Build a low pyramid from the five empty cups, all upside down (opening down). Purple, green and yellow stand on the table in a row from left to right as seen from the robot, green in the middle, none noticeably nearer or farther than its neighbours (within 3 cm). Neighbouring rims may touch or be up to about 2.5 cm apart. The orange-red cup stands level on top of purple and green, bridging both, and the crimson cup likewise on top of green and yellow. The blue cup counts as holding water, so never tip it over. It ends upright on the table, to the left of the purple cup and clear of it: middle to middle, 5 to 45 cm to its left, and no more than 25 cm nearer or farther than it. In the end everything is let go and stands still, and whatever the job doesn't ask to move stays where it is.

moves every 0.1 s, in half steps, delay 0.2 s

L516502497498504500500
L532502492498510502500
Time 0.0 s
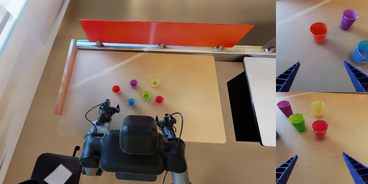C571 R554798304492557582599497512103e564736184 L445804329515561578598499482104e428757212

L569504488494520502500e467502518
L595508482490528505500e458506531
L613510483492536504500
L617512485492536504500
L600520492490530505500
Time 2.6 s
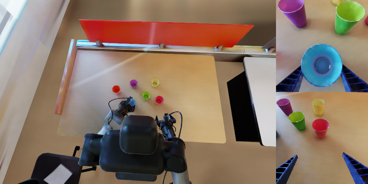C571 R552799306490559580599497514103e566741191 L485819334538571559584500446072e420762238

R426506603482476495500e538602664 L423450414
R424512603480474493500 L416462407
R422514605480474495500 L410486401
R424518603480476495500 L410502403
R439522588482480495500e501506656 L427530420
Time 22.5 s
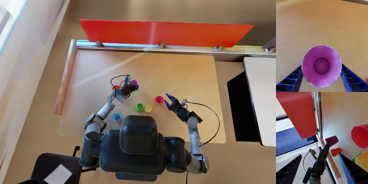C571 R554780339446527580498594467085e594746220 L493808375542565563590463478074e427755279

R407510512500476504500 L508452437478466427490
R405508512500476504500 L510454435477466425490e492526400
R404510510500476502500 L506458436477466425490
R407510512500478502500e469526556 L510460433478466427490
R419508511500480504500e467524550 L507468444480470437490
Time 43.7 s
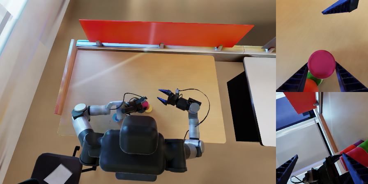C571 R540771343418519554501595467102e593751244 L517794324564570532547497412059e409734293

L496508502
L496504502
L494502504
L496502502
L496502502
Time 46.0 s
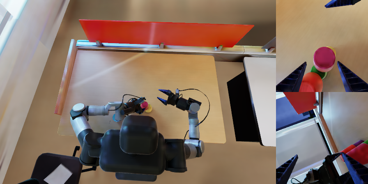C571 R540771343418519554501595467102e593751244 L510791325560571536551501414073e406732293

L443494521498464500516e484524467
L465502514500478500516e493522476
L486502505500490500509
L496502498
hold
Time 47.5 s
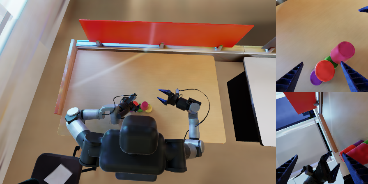C571 R540771343418519554501595467102e593751244 L496786330547571552573501432088e399733286

hold
hold
hold
hold
hold
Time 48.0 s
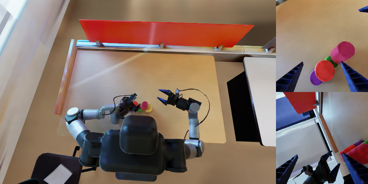C571 R540771343418519554501595467102e593751244 L496786330547571552573501432088e399733286

done
